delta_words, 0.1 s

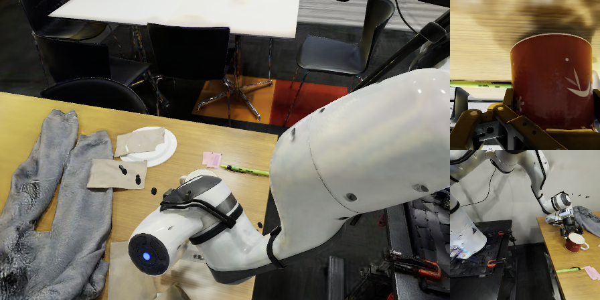R -61 625 448, 15 63 77, -98 1 19, 82. Camera 683, 0 72 69, 100 0 0

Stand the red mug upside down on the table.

R left 7 down 6 near 5 tipaway 0 close 41
